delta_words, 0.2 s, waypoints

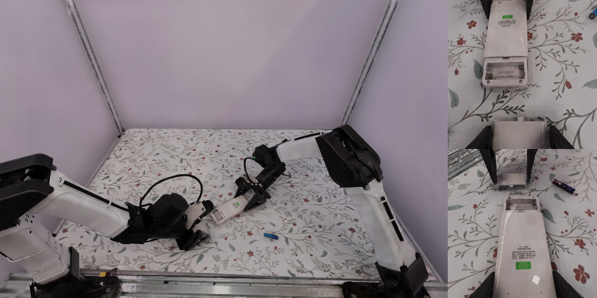R 52 639 458, -71 56 -43, -51 1 86, 55. L -86 635 355, 59 72 36, 51 2 -86, 58. Camera 653, -1 65 76, 100 2 0

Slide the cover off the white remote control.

R tipaway 0 close 25 L left 2 up 25 away 1 tipaway 0 open 18
